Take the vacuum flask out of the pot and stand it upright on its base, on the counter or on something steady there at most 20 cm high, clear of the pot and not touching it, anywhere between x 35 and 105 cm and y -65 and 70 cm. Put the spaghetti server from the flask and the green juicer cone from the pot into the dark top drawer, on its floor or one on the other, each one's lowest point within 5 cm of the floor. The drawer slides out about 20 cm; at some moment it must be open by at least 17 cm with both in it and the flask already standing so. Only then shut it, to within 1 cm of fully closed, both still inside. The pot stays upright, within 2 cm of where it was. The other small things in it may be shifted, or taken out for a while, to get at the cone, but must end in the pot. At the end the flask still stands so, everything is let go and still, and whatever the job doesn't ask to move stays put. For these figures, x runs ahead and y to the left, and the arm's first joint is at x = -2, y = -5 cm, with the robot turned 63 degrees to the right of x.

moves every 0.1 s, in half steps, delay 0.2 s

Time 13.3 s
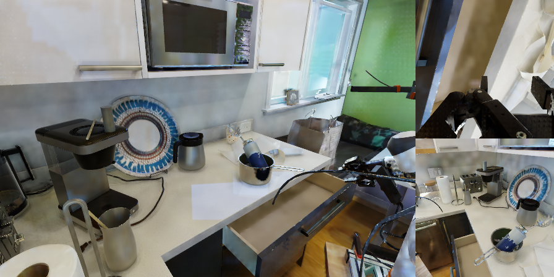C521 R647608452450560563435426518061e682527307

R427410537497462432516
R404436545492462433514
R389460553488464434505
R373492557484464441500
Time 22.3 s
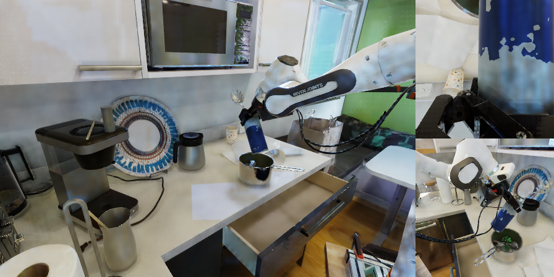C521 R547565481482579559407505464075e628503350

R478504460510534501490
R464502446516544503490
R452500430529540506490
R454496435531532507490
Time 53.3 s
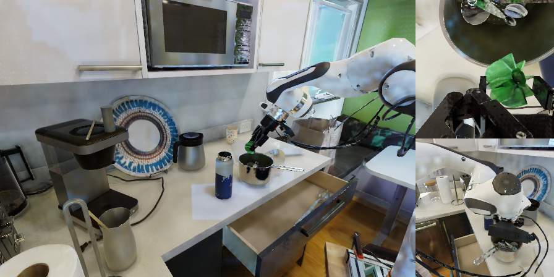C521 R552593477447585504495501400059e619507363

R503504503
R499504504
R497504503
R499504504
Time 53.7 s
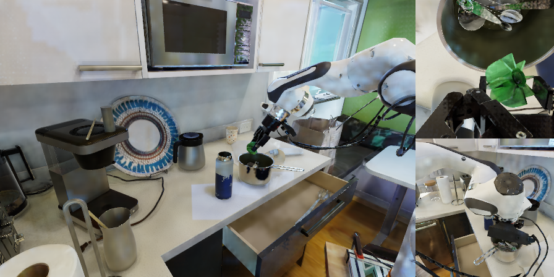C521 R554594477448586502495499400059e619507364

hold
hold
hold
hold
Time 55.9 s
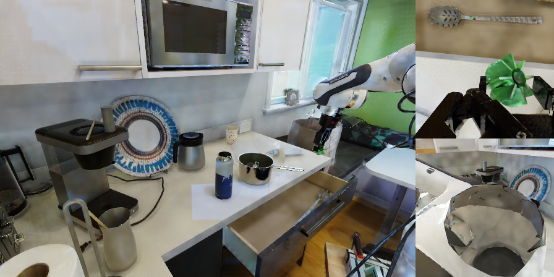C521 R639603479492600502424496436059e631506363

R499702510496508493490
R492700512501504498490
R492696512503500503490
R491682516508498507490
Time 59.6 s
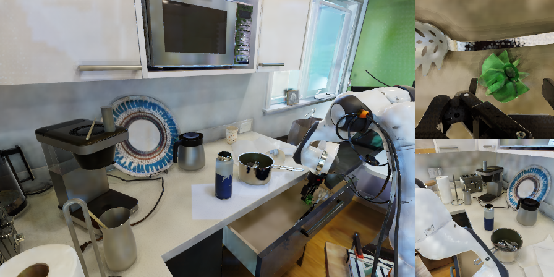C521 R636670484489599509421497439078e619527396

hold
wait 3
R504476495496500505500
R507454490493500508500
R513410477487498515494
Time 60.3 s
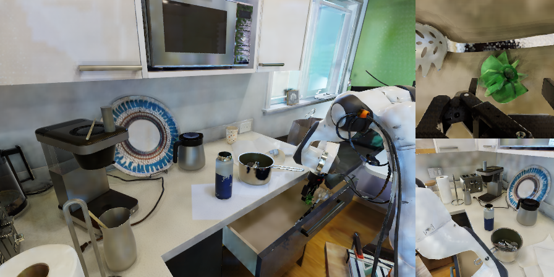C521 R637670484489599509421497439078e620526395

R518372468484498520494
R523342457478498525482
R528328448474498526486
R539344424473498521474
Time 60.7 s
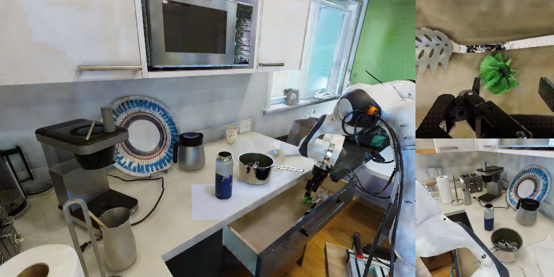C521 R640653479481598499423485438065e625519387

R551368402473500515484
R559418376476500505475
R561460355477500500483
R559488340480500496475
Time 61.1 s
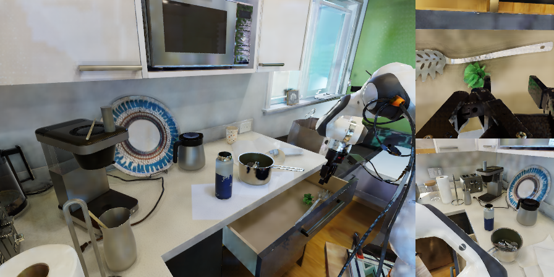C521 R648635467476596488424473440041e631511376

R557498333481502494483
R546526355485502496485
R535550381488502497495
R515578434
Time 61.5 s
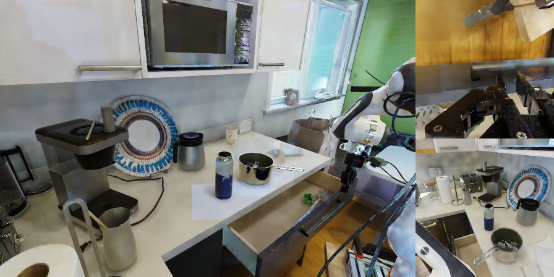C521 R659635443480595476423470443016e635507367

R502602478
R495600511
R490596533
R489572545
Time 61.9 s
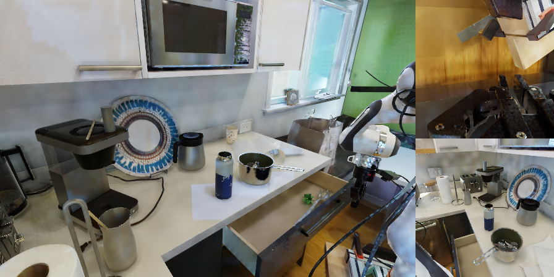C521 R659646433480595474422469445016e636506366

R487548550
R488528557
R486516561
R485512560
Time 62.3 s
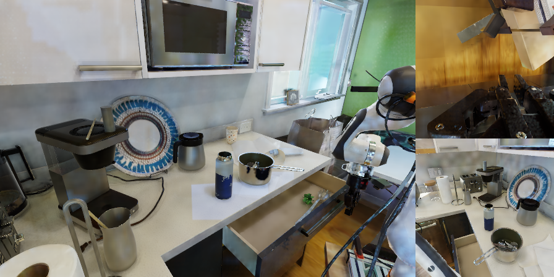C521 R656654436481594473422469445016e633509373

R481512557
R476514560503500505500
R471516562505500506500
R465516571510500509500
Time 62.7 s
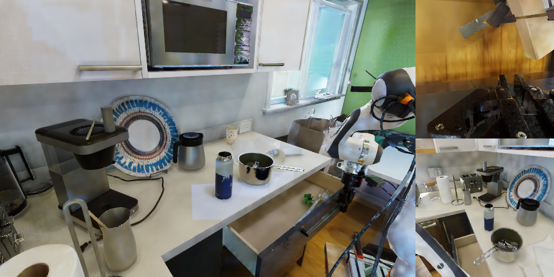C521 R654654441481595475423470444016e632511376

R453516584513500512500
R441516602520500518500
R431516615525498520500
R421518627529498523500
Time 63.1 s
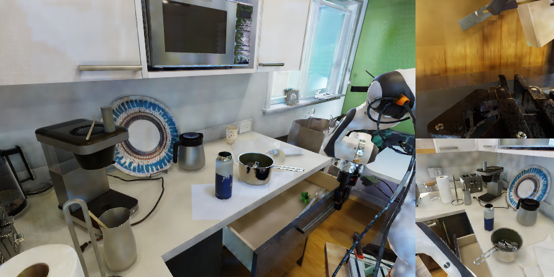C521 R650655447477595478423469444016e630512378

R418518632533498524500
R417518634533498524500
R420518633531498524500
R431516622522498517500
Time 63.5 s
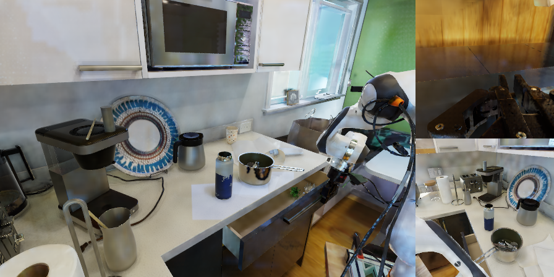C521 R637655462466594493427469439016e629515383

R440514612515498513500
R454514595510498507500
R463514583508500507500
R472514569505500506500
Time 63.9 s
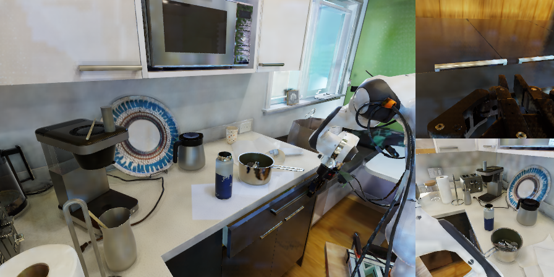C521 R629656472463593498429470437016e627517386

R478512560505502506500
R484512549503502505500
R485510544503502505500
R487508538503502505500
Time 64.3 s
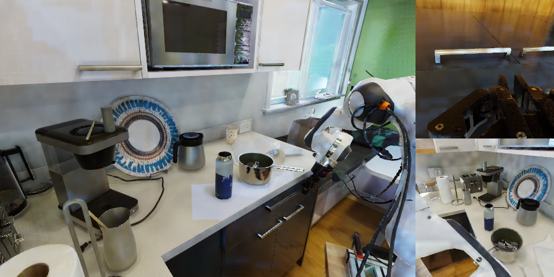C521 R627656477463593499429471436016e627519389

R487508536503502505500
R487506536503502505500
R487506536503502505500
R488506534503502505500
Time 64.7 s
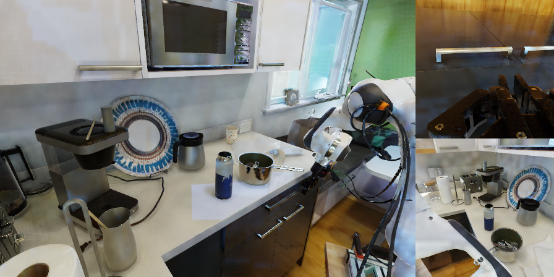C521 R627657477463593499429471436016e626520390

R490504528
R495500517
R500498508
R502496501
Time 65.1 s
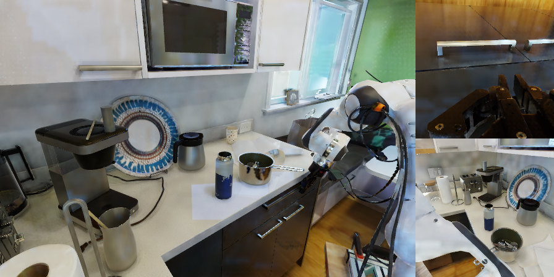C521 R626658481461592500429470436016e626522392

R498494499
R498492499
R498492499
R498492499
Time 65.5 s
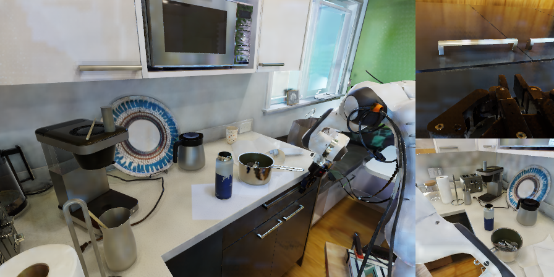C521 R626658482461592500429470436016e626522392

R498492499
R498492499
R498492499
R499492498
R508480488502500501516
R516468475500500500516
R531450457500500500539
R543438440500500500530
R548438429500500500540
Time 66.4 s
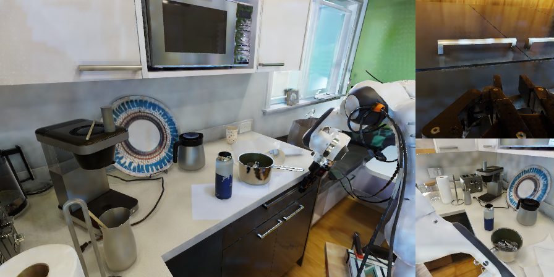C521 R627654481460592501429470436035e628520389

R547446418496498499537
R541466416495498496540
R536484421493498496533
R527498429493498496524
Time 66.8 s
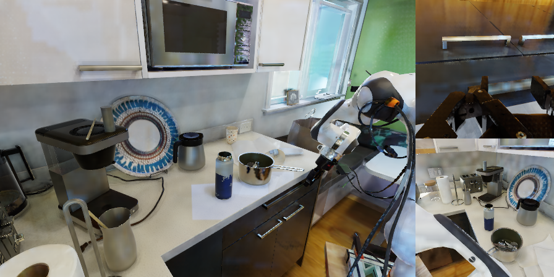C521 R632643477459591504429471435069e630515382

R523506436493498496515
R520514445493500496506
R518518451493500496500
R517520455493500496500
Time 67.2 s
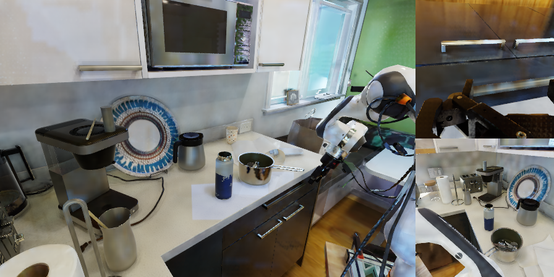C521 R633641474459591504430471435088e631512379

R519520458493498496500
R518520459493498496500
R514516465493500496500
R509510478
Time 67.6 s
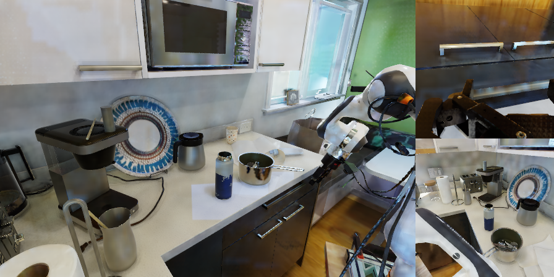C521 R634642471459591502430470436088e631512378

R503502488
hold
R497498503
R499500504
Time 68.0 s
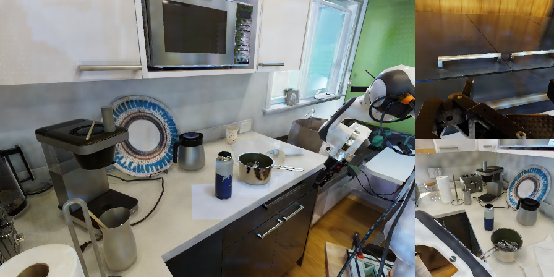C521 R636644468460592500430469436088e632511377

R499502504
R499502504
R499502504
R501502504
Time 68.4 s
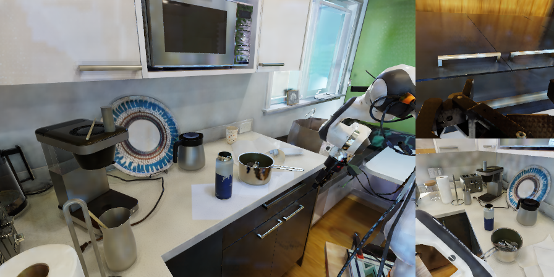C521 R635643468460592500430470436088e631511377

R501502502
R503502503
R503502503
R501502502
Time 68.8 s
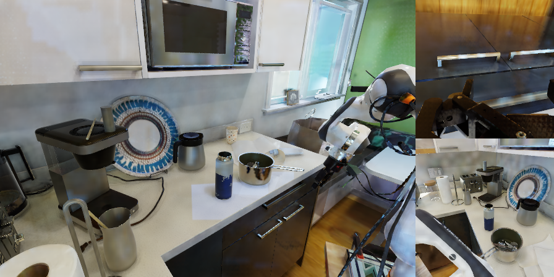C521 R635643468460592500429469436088e631511377

R501502504
R501502504
R501502504
R501502504
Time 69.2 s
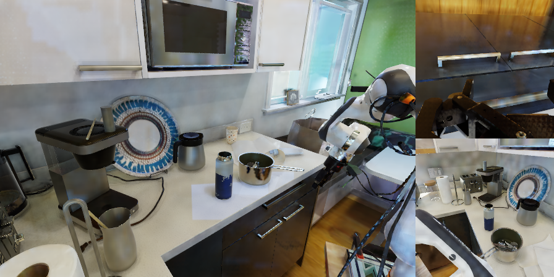C521 R635643468460592500429469436088e631511377

R501502504
hold
hold
hold
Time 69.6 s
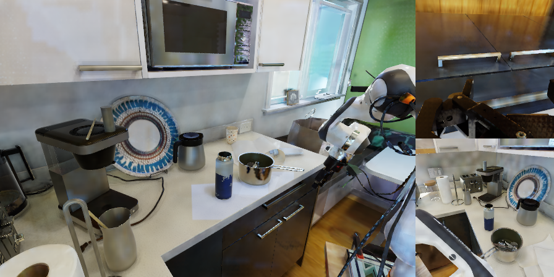C521 R635643468460592500429470436088e631511377

hold
hold
hold
hold
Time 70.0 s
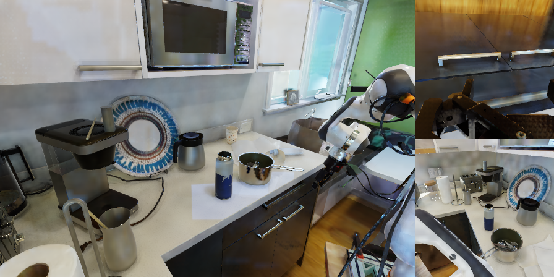C521 R635643468460592501429470436088e631511377

done
